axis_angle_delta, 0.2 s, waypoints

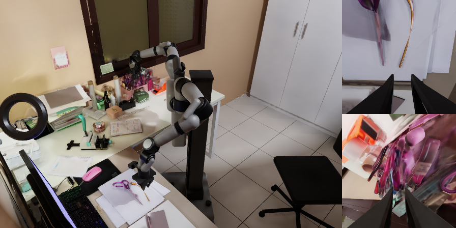R 325 -626 190, -27 -47 -84, 96 -7 -26, 18. L 224 462 91, 0 0 -100, -76 -66 0, 25. Base. Camera 124 1309 1111, -3 -82 -56, -100 4 0

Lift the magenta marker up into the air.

right position: -0.4 -1.0 -1.6; rotation: 0.15 -0.90 -0.42 0.7; gripper: 1.7
left position: 0.1 0.0 0.0; rotation: 0.30 -0.84 -0.45 0.7; gripper: 2.6
